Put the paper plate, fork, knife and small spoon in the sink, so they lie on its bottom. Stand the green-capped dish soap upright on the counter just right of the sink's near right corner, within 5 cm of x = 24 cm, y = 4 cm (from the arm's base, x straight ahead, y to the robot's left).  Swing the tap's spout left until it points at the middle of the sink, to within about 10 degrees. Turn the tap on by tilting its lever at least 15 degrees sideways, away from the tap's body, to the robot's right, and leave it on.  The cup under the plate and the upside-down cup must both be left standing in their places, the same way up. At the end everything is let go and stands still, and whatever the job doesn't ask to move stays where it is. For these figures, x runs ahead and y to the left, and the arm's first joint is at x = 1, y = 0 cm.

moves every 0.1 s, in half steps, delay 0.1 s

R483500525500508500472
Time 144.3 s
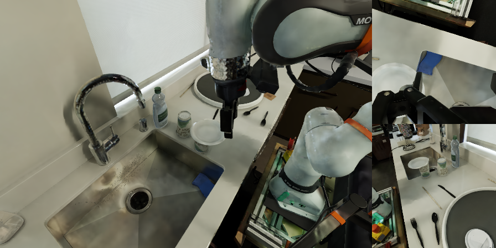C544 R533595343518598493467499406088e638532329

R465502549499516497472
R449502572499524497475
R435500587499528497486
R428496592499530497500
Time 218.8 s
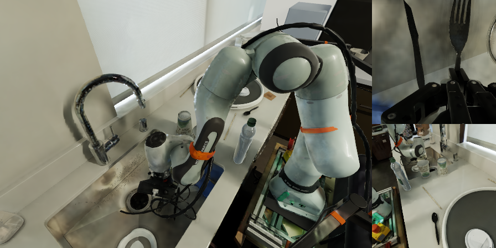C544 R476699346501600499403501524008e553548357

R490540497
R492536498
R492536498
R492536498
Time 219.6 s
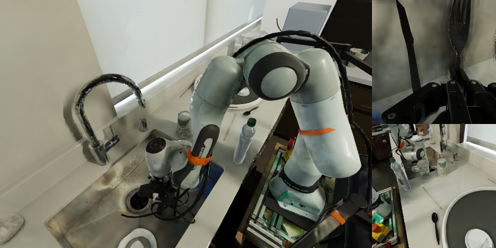C544 R476705346501600499403501524008e549552357

R495514497
R495514497
R497512498
R497510498
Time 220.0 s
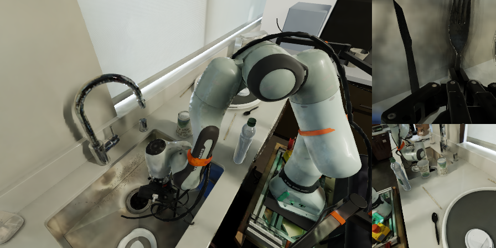C544 R475706345500600500403500525008e548553356

R498506499
hold
hold
hold
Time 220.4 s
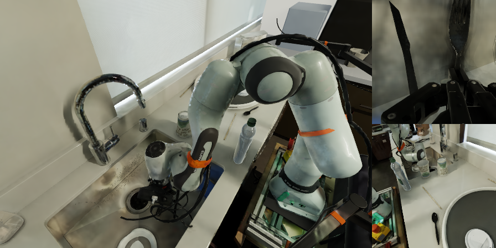C544 R475708345500600500403500526008e547554356

hold
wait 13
R502498501500498500528
R502498501500498500528
R502498501500498500527
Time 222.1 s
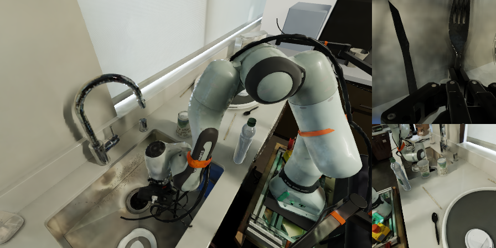C544 R475708345500600500403500526014e547554356

R502498501500498500517
R502498501498498499508
hold
hold
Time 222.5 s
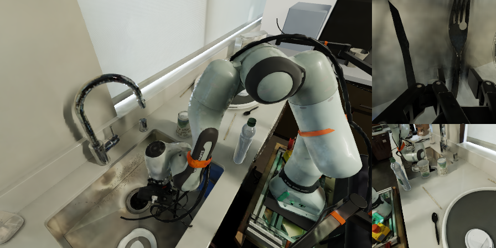C544 R475708345500600500403500525036e547554356

hold
hold
hold
R504500498
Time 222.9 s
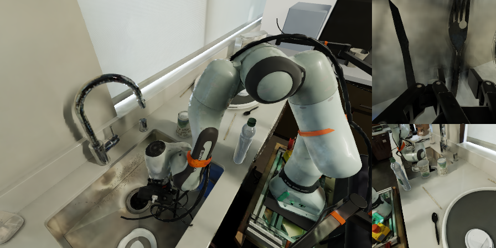C544 R475707346500600500403500525036e547554356

R504500498
R504470498
R504440498
R513394506500506500500
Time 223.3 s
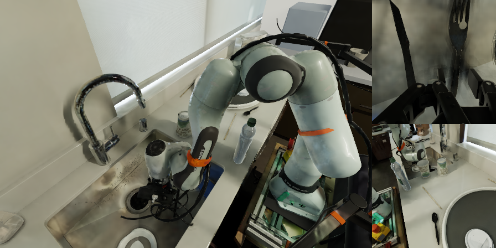C544 R474706345500600499403500524036e548553357

R525360513501508498500
R541338520501512498500
R555330524501512498500
R567332529501514498500
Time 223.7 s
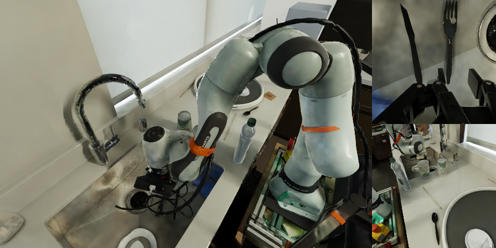C544 R475689347500600499404500528036e559543356

R573336530501516498500
R576342532501518498500
R577346535501518498500
R579348539500520500500
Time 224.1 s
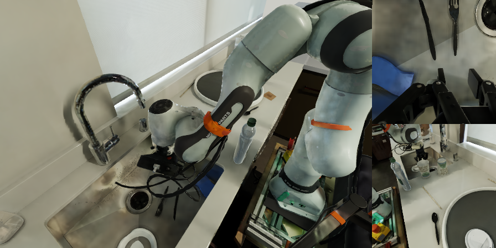C544 R484665352501600499406501535036e579531351

R581352540500520500500
R586356548501520503500
R589362554501520503500
R597376564498520503500
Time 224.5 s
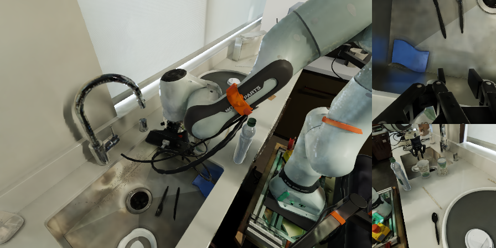C544 R495644358501600501410501544036e600525343

R603386572498520503500
R596414570496518502500
R587436565496516502500
R577460558496514502500
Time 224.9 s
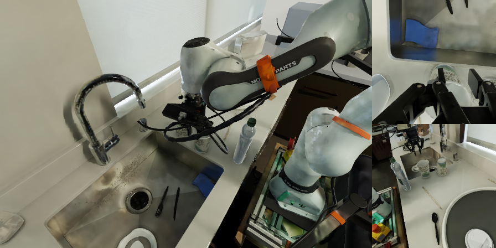C544 R510629369502600502414501552036e618526337

R571474557496512502500
R570486559496510502500
R569490563496510502500
R572496567498508503500
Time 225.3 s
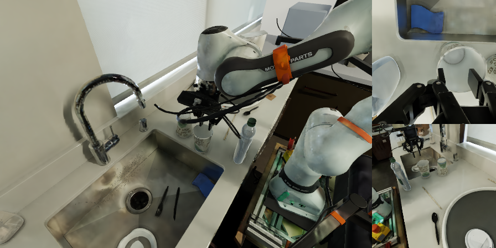C544 R521625378501600500418501557036e626527332

R572500570499508502500
R571504571502508501500
R571508571502508501500
R569510572502506501500
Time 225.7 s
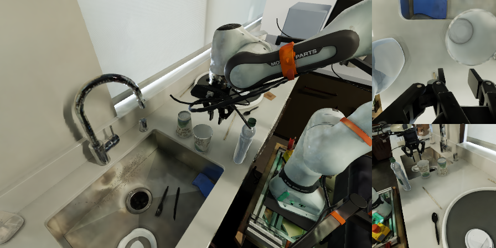C544 R532627388501600499420501560036e631529330

R567512574501506503500
R565514574501506503500
R564516576502508504500
R561520577502508504500
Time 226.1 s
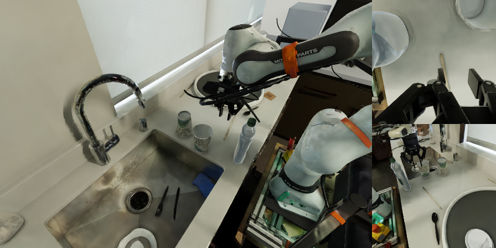C544 R543630397502600498422503563036e633530327

R560522579504508505500
R559524580504506505500
R558526582505506503500
R558528582505508503500
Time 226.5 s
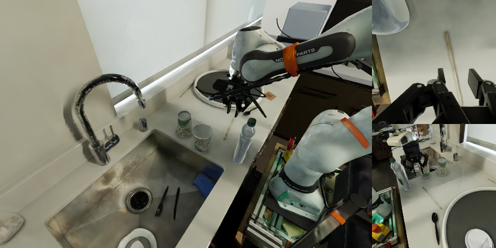C544 R554633406501600498425502566036e633530326

R557530584503508502500
R556534585503508502500
R556536588502508501500
R557538591502508501500
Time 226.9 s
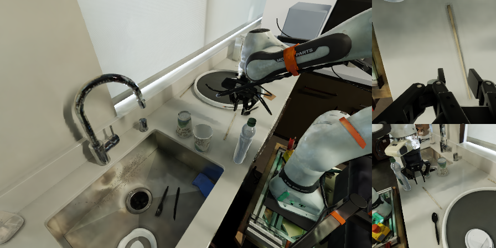C544 R563637415500600499427501569036e631530327

R557540591503508499500
R559540592503508499500
R559540595504508498500
R562538598504508498500
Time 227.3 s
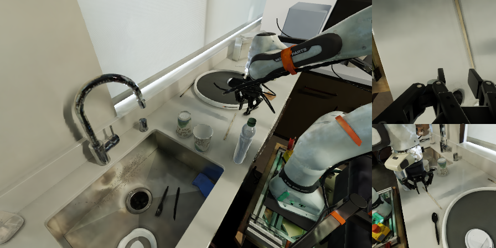C544 R572643424499600498430501571036e628528331

R562538601502508497500
R564538602502508497500
R562536601502508497500
R549530586502506497500
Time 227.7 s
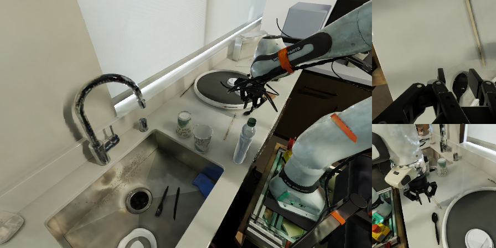C544 R581648433498600498433500574036e624526337

R543526580503506495500
R535522573503504495500
R533520569502504497500
R532518564
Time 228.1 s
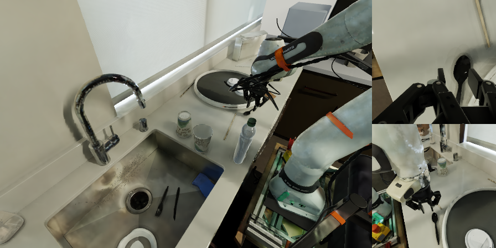C544 R588652440499600498434501575036e620525344

R527516559
R522514553503504499500
R518512551503506499500
R517510550503506499500
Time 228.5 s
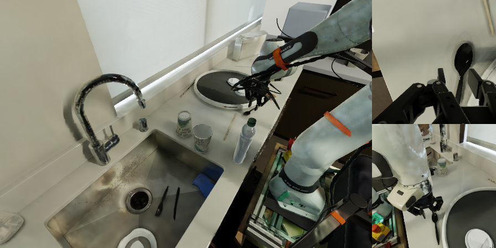C544 R591654443500600498434501576036e618525347

R517510550503506499500
R518510548
R514510546
R512508542
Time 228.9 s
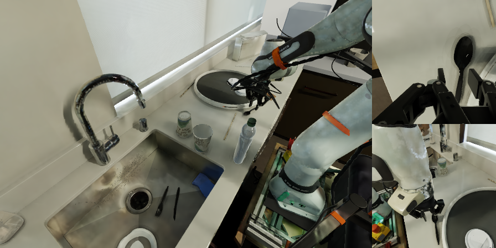C544 R592655445500600498435502576036e617525349

R508506537
R506504536
R505502534
R505502534
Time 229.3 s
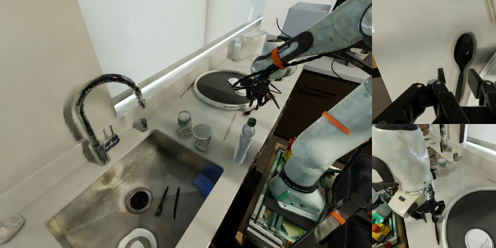C544 R593655446500600498436502577036e616525351

R506502529
R502504520
R498504511
R495502504
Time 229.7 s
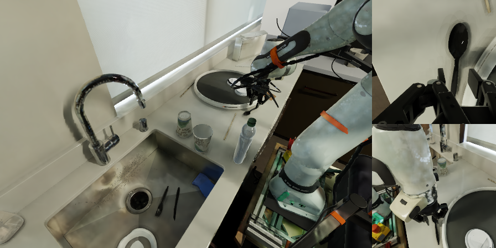C544 R594655450500600499437501577036e615525353

R494500499
R495498497
R498496496
R500496496
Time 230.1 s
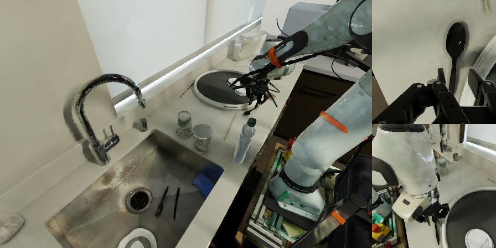C544 R594656450501600499436501577036e614525354

R500496496
R500496496
R498496496
R498496496
R498496496
R499496495
R499498495
R500500496
R501502494
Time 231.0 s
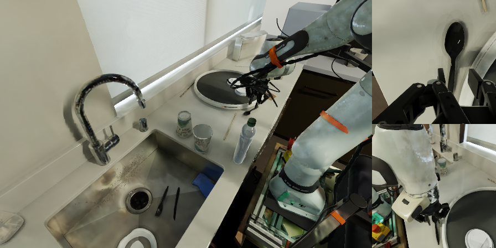C544 R594655451500600500436500577036e615525354

R501502494
R501502494
hold
hold
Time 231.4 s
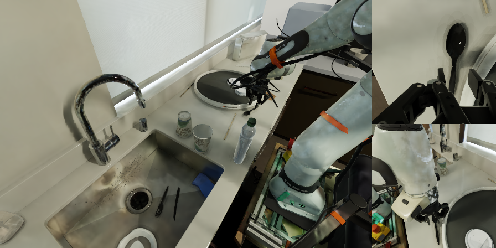C544 R594656450500600499436501577036e615525354

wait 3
R497516498
R493528496
R491536495501502498500
R488536500
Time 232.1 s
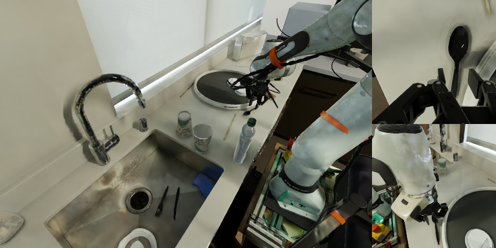C544 R593657448500600499436501577036e615525354

R490538505
R492536509
R493534512
R494534513
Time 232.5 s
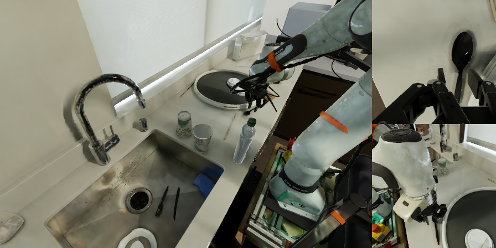C544 R593660447500600499436501577036e614525355

R494534513
R495534511
R497528512
R497522512
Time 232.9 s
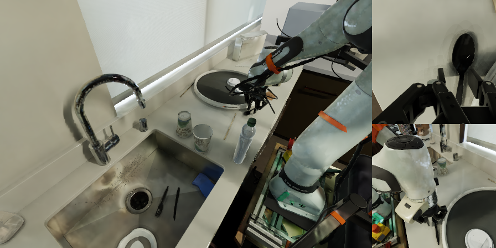C544 R593663447500600499437501578036e612526357

R497516512
R496514514
R496512514
R498512511
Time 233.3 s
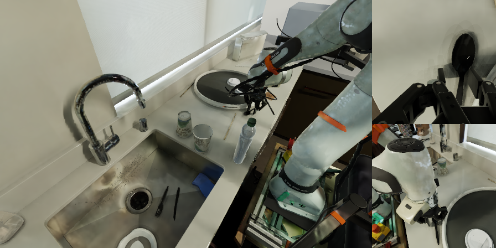C544 R592664448500600499437501578036e611526358

R499510509
R500506507
R500500507
R500498504
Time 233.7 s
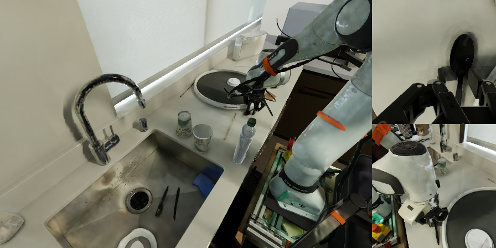C544 R592666448501600500438501578036e610526360

R501498503
hold
hold
hold
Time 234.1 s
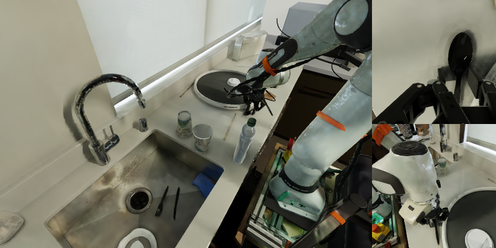C544 R592666449501600500437501578036e610526360

R501498498499500502464
R501498498499500502464
R501498498500500500467
R502500497500500500478
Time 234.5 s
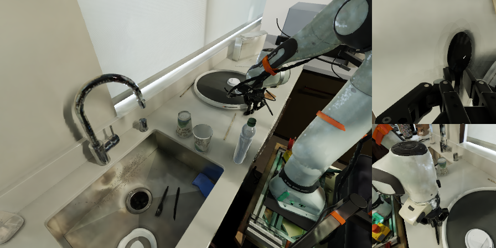C544 R592666449500600500437500578020e610526360

R500500496500500500483
R500500496500500500483
R500500496500500500483
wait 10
R501470498
R501442498
R501422498
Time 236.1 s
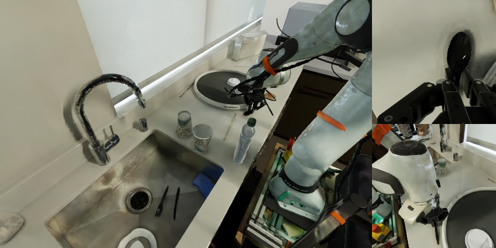C544 R592665449500600500437500577017e611526359

R502408501
R502426504
R505448508
R505472508499506497490
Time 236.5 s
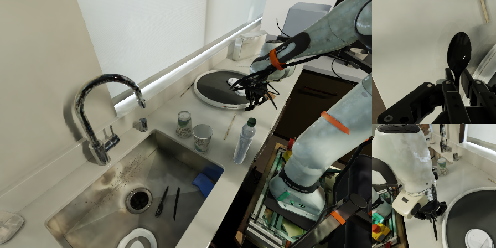C544 R591656448498600500435499576017e616525352

R505484508499506495490
R506490509499504495490
R506490509499504495490
R504490509
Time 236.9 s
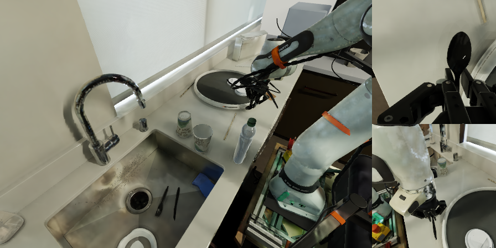C544 R592654448499600500436499577017e617525350

R504492509
R503496507
R502500504
R501504503
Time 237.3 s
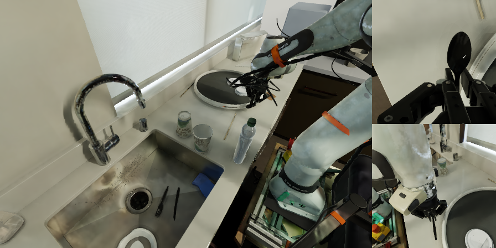C544 R592652449500600500437500578017e617525350

R500506500
R499506502
R499504502
hold
hold
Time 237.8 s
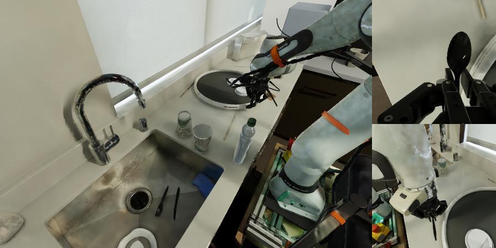C544 R592653449501600500437501578017e616525351

hold
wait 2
R478486486502498501490
R457470471500494500490
R435458456500492500490
